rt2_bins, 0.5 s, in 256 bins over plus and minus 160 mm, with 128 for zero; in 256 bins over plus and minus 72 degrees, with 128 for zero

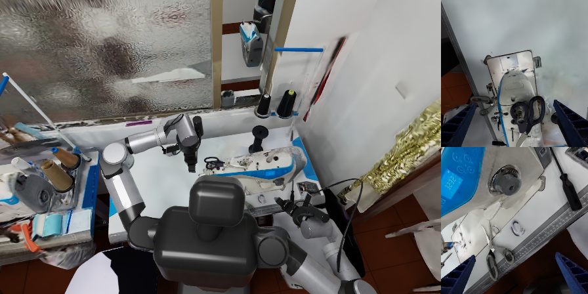R 255 -332 168, 63 26 -73, -31 -78 -54, 103. L 382 112 300, 2 0 -100, 100 10 2, 103. Camera -169 -45 1369, 52 3 -86, 8 -100 1

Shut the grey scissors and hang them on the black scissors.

0 132 168 105 150 161 86 0 97 225 132 128 128 128 0
